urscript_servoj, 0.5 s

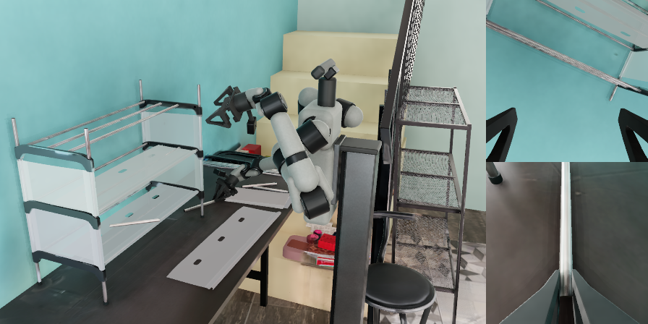R joints -11 22 4 -56 -10 -15 -67, 522 -236 13, 38 73 -57, 89 -46 0, 10. L joints 38 64 126 -140 16 -49 -73, 276 269 564, 93 -2 -37, -14 91 -39, 89. Camera -382 1612 943, 36 -87 -34, -92 -38 0
servoj([-0.1855, 0.3835, 0.0761, -0.9846, -0.1675, -0.2592, -1.1752]) # right
rq_move(227) # right
servoj([0.6647, 1.1160, 2.1947, -2.4513, 0.2849, -0.8521, -1.2791]) # left
rq_move(1) # left

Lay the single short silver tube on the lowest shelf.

servoj([0.0631, 0.6027, 0.1047, -1.4379, 0.0442, -0.0871, -1.1928]) # right
rq_move(255) # right
rq_move(2) # left
